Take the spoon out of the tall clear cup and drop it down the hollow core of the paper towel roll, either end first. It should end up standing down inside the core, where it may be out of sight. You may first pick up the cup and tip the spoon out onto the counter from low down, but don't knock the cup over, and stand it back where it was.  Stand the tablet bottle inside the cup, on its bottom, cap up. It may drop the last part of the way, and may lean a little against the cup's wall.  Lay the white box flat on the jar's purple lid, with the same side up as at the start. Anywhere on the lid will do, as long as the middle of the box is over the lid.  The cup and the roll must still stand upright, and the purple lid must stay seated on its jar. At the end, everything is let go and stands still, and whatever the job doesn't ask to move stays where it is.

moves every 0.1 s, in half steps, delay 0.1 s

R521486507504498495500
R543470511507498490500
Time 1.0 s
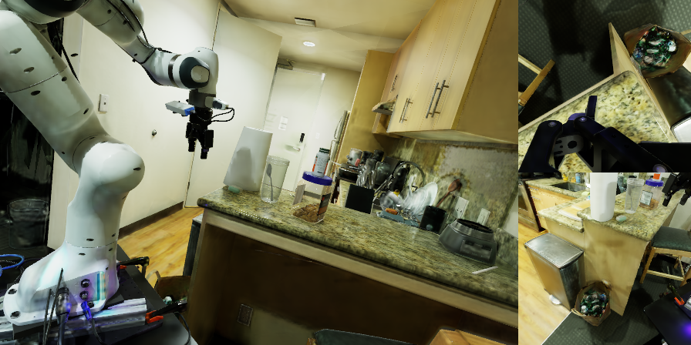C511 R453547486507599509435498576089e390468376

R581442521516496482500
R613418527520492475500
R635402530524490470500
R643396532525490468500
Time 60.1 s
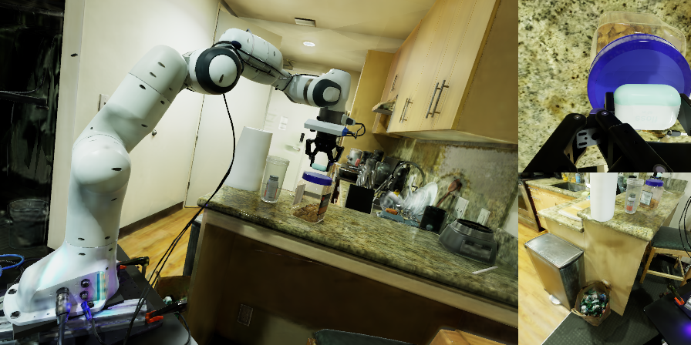C511 R565536504508599513413500550060e461479430

hold
hold
hold
hold
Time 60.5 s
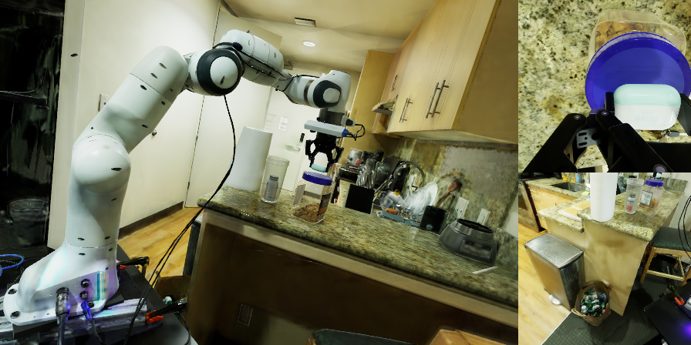C511 R565537505507599513413500550060e461480430

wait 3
R498510499
R497522501
R497532501
R497540501
R499534502
R501524503
R503514503503502497520
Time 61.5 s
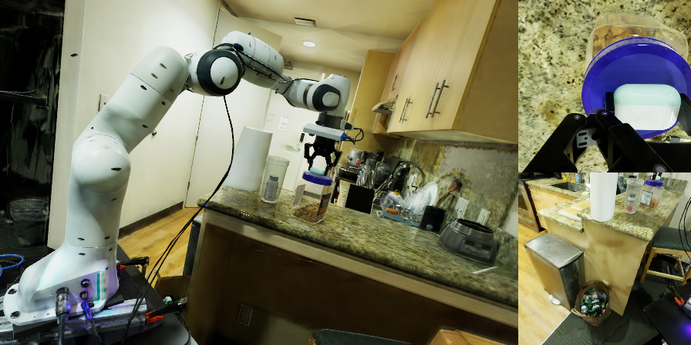C511 R565541505506599512413499550060e461480430

R503508503504502495520
R503508503503502497520
R499508502501502496513
R498506499
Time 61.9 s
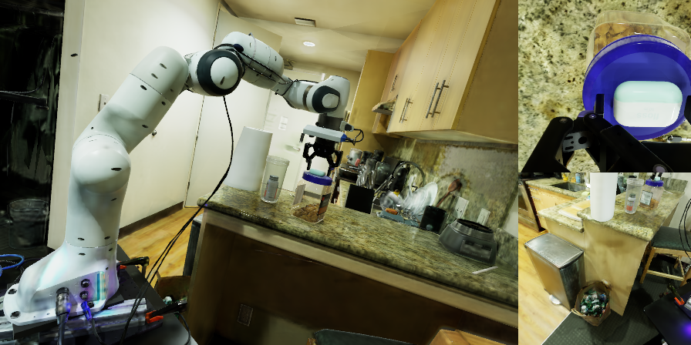C511 R565542505507599513413500550079e461480430

R496504499
R495498496
R493496496
R495496496
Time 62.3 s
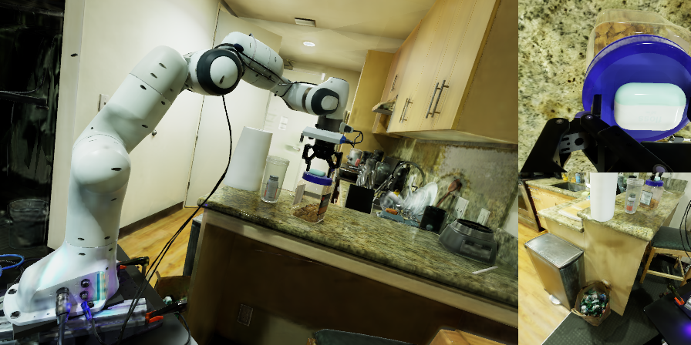C511 R565543505508599513414500550081e461480430

R496496499
hold
hold
R502474501
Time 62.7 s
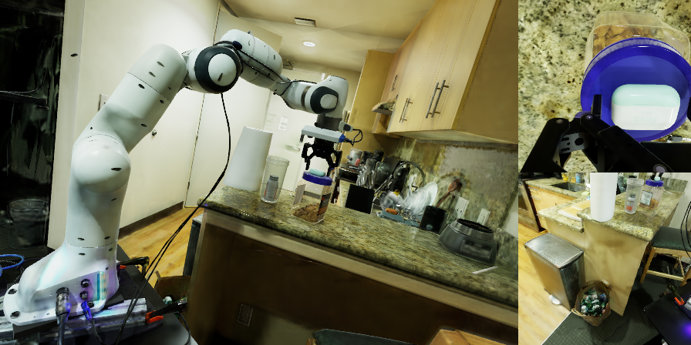C511 R564542505508599514414500551081e460479429

R504444501
R492408504508502507500
R478384504516502516500
R453368510534506534505
R438362512548508547505
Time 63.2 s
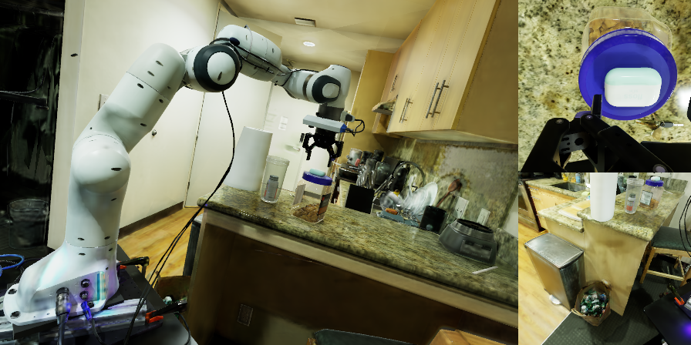C511 R562530506505598518415495552082e460478428

R438372512552506550506
R443386509550506547500
R455414509539504537500
R465438512529502528500
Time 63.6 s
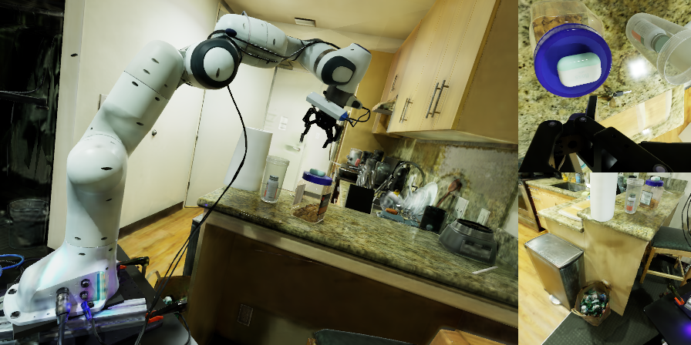C511 R552510507484588545423460550088e461477423

R476462509517498518500
R485478508509496511500
R491486503504496508500
R493490502503496505500
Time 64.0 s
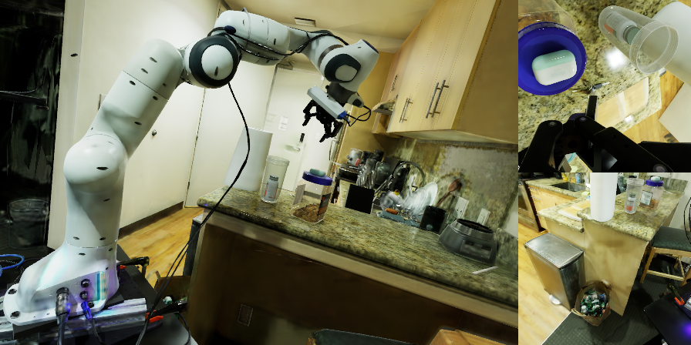C511 R550507509480584550426453548088e461476421

R496490501503496505500
R498490499503496505500
R501490498
R504494499
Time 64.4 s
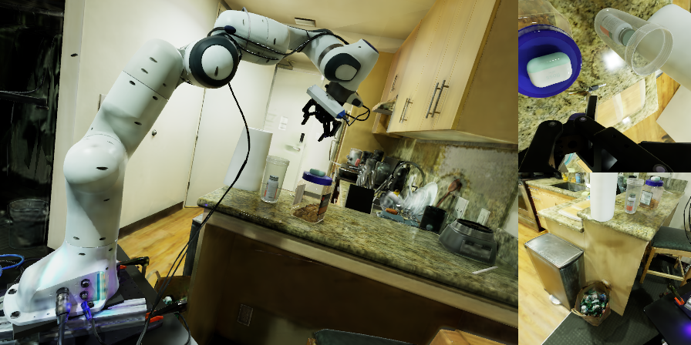C511 R548506508478583551426452547088e461476421

R508500502
R506504506
R505504506
R501502503
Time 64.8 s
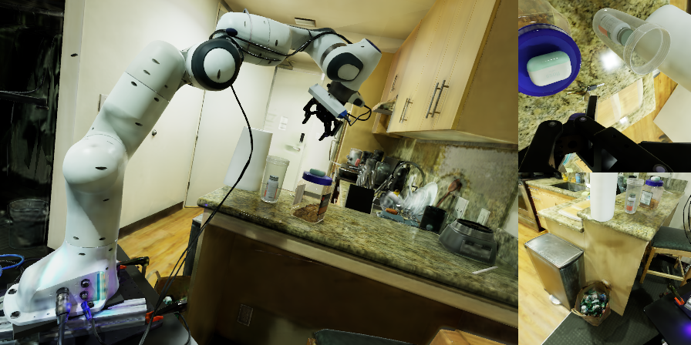C511 R549506508477583551426451546088e463477421

hold
hold
R496498499
hold
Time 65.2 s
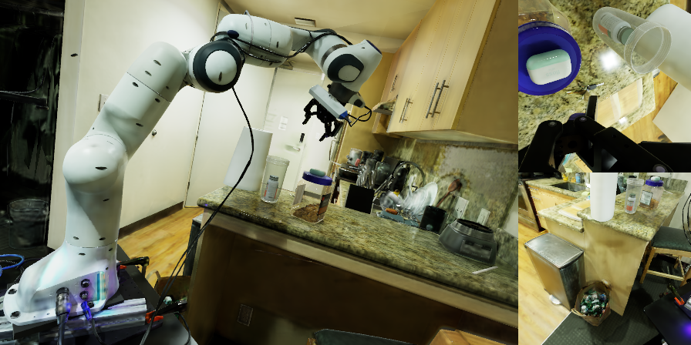C511 R549506509477583551426451546088e463478421

hold
hold
hold
hold
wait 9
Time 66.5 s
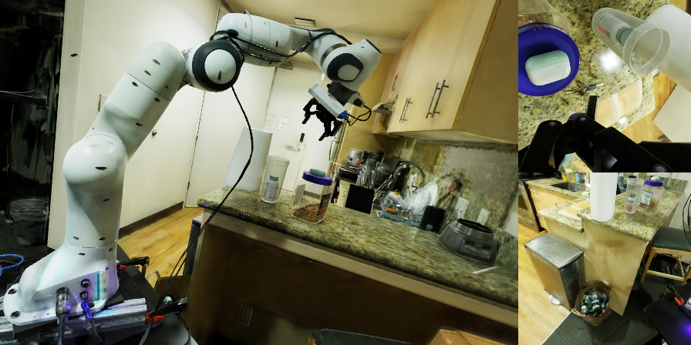C511 R549506509477583551426451546088e463478421

hold
R504500499
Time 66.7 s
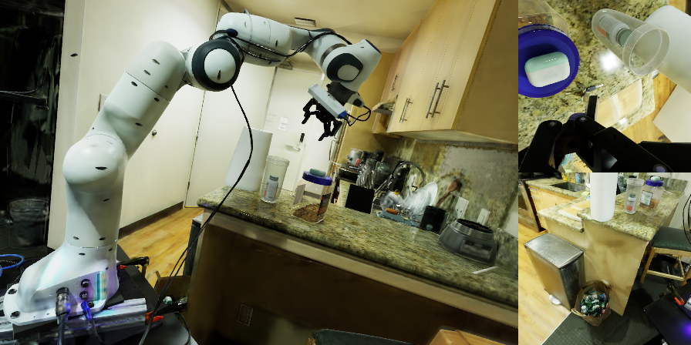C511 R549506509476583551426451546088e463477421

done
